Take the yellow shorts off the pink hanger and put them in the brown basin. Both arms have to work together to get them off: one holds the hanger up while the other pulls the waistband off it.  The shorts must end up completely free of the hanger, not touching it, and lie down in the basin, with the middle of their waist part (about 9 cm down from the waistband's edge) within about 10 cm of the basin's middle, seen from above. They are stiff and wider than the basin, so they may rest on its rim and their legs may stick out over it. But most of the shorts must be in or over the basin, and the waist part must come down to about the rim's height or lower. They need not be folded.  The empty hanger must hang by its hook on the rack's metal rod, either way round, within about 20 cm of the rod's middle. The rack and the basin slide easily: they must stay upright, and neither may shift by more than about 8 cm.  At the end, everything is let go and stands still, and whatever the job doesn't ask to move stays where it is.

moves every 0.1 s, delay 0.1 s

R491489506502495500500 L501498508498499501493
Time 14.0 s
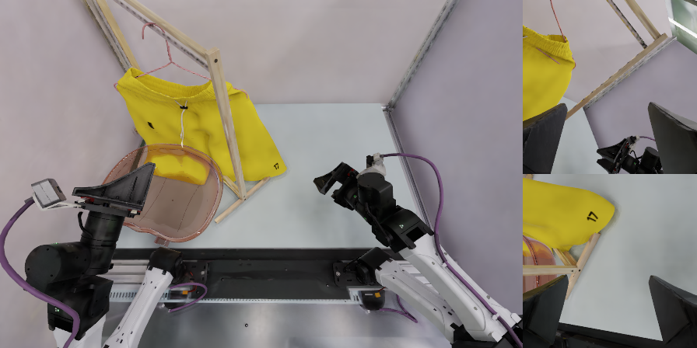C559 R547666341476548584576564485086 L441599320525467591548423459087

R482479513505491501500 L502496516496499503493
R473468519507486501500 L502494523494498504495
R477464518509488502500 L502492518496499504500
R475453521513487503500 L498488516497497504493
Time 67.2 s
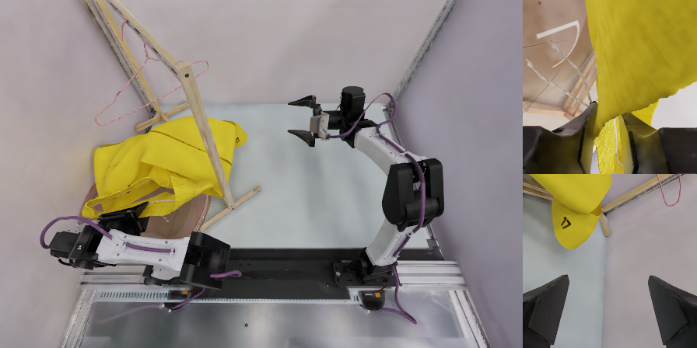C559 R520649391401506509500418557084 L406672328494557582489418556022

L486523495488498504500
L487526495487498504500
L488522495489498503500
L487519494489497504507
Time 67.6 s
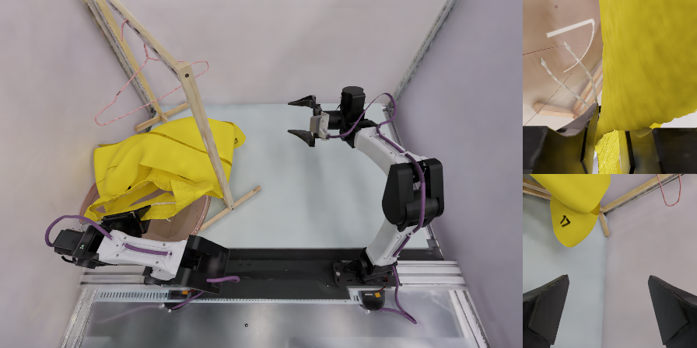C559 R520649391401506509500418557084 L406676328495562579489421561019

L487518494489497504507
L487520494489497503505
L488519494490498503500
L488519494490498503500
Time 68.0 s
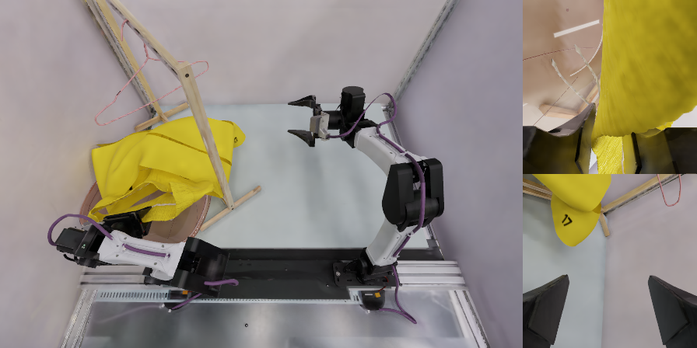C559 R520649391401506509500418557084 L405680327494565576489424564025

L488518495490498503500
L488516495490498504500
L489514495491498504500
L489512494491497504500
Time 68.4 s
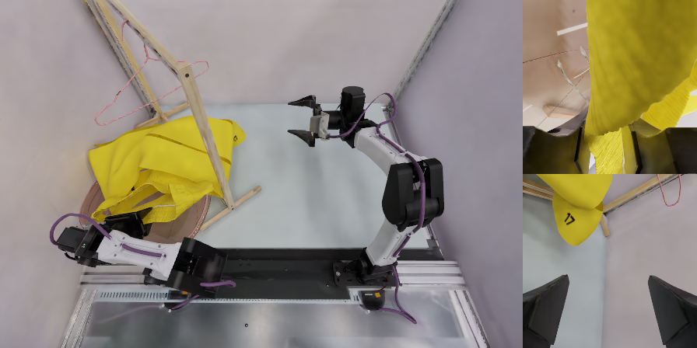C559 R520649391401506509500418557084 L405682327495567575488426566025

L489512494492497504500
L489512494492497504500
L489511494492498505500
L490510494492498504500
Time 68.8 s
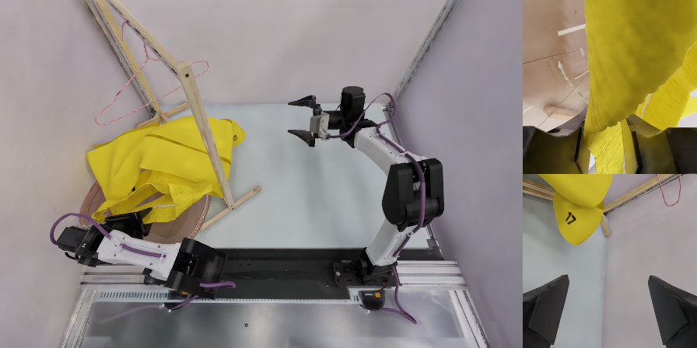C559 R520649391401506509500418557084 L404682327495567574488426566026

L491508494493498504500
L493507495495498503500
L494505495496498503500
L497503497497499502500
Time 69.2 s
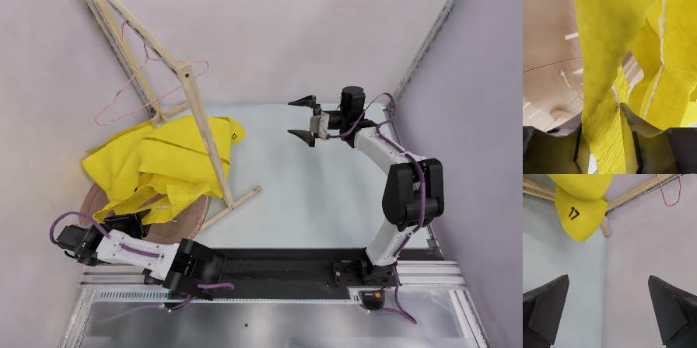C559 R520649391401506509500418557084 L403684327493570571489429569026

L499502498
L499502498
L499501498
L499501498
L499501498
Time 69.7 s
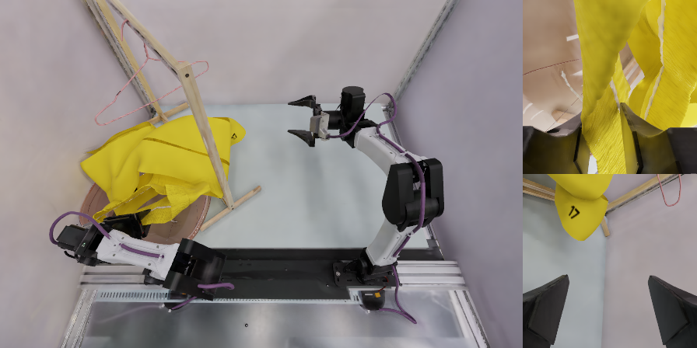C559 R520649391401506509500418557084 L402684326492570570489429570026

L499501499
hold
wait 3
L500505498494500499505
L500509496489500498505
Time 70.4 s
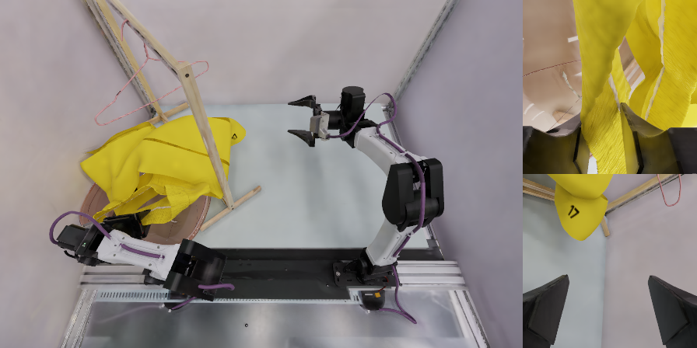C559 R520649391401506509500418557084 L402684326491571570489430571027

L500512496485500497509
L500511496484499496505
L500512494482498495508
L500512493482498495500
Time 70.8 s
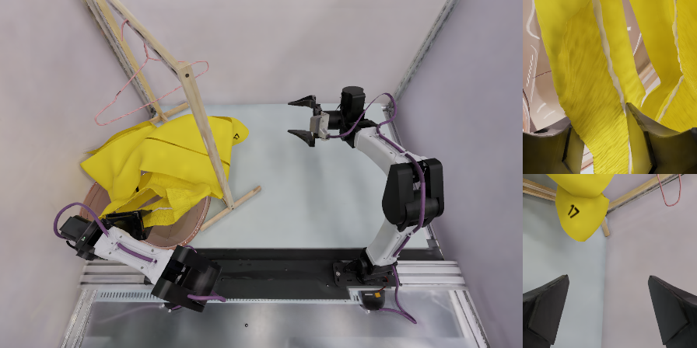C559 R520649391401506509500418557084 L402688326493580560491440579040

L501502488486497496500
L502489485491498497500
L503479481494498498500
L506472481497499497500
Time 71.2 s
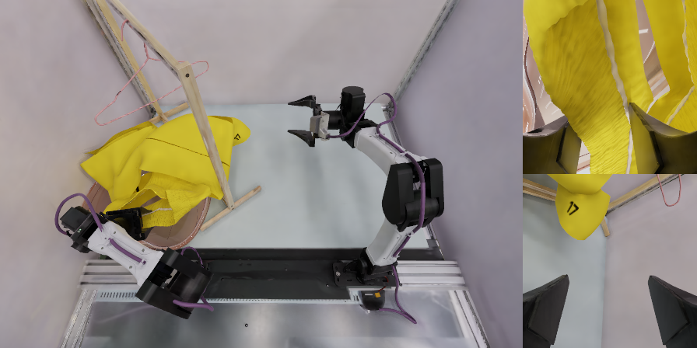C559 R520649391401506509500418557084 L401689324493587549490450586045

L509460490504500496500
L512450501512502495500
L512438512519504496504
L512430521525505495500
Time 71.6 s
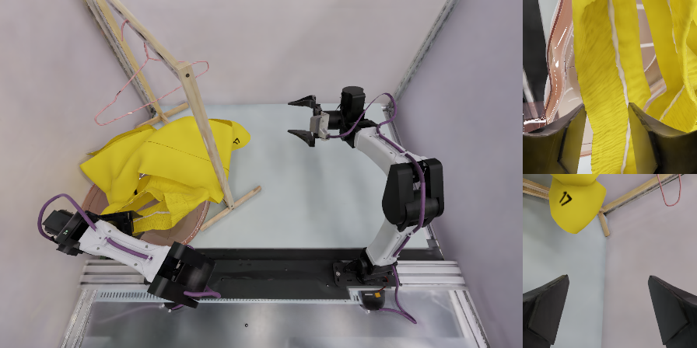C559 R520649391401506509500418557084 L398681317487589543488455589044

L513423528530505496508
L514420531532505495505
L516419531533505495507
L516417531533506495500
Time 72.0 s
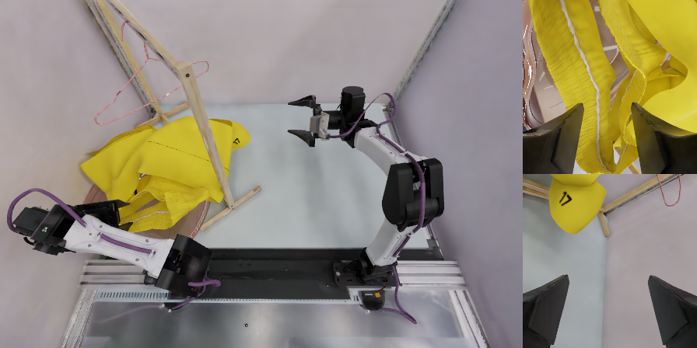C559 R520649391401506509500418557084 L397662320484581557491442581051

L516437525527506494500
L517456520522505493500
L518473515517504492500
L517478513515504493500
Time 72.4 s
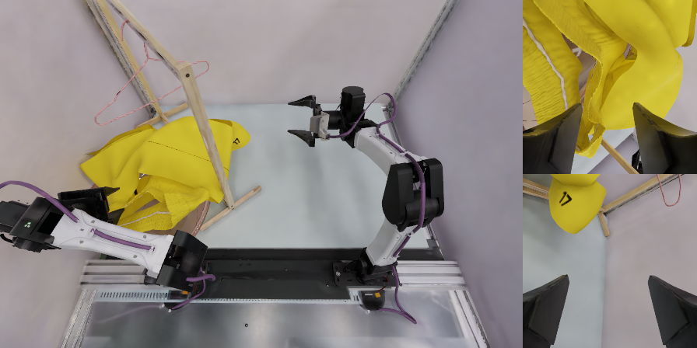C559 R520649391401506509500418557084 L397650324484572567493431572054

L514478512514503494500
L513479512514503494500
L512480512513503495500
L510481511512503497500
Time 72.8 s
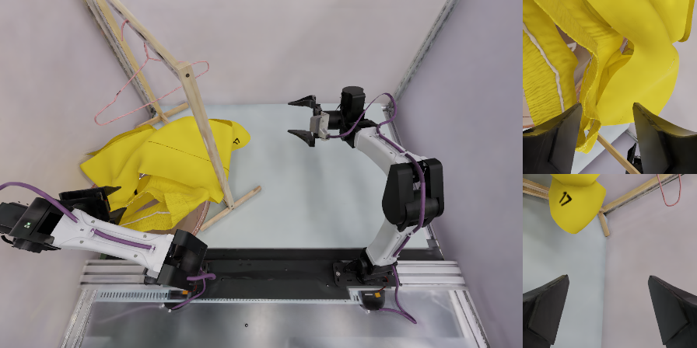C559 R520649391401506509500418557084 L399648325487571569491429570054

L508484510510503498500
L506488508508503498500
L504492506506502498500
L503495504504502499500
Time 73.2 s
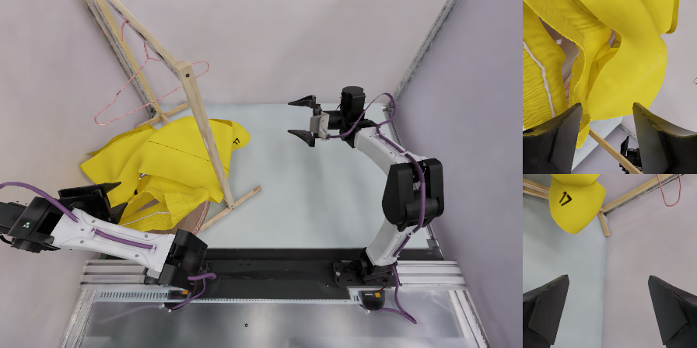C559 R520649391401506509500418557084 L400645327489566574491425566054

L501497503
hold
hold
hold
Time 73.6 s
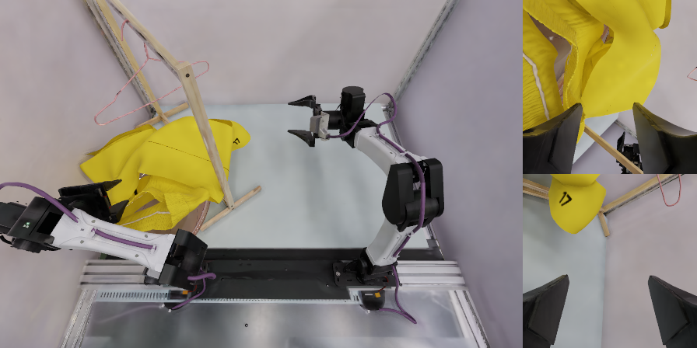C559 R520649391401506509500418557084 L401644328491564576491423563054

hold
hold
hold
hold
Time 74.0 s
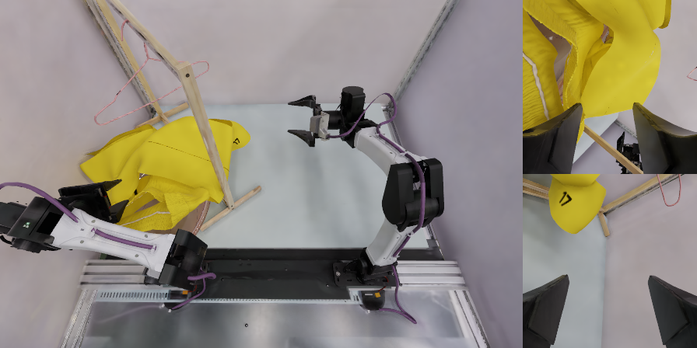C559 R520649391401506509500418557084 L401644328491564576491423563054

hold
hold
hold
hold
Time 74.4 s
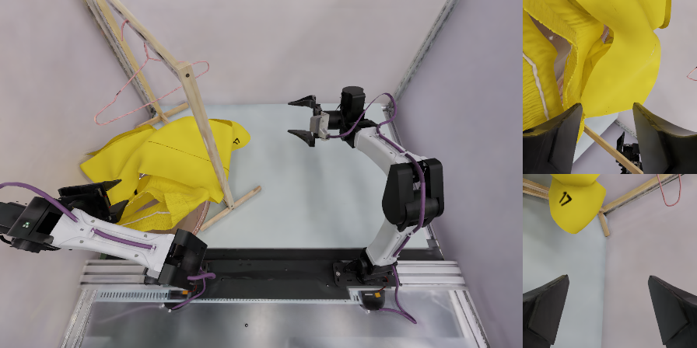C559 R520649391401506509500418557084 L401644328491564576490423563054

hold
hold
hold
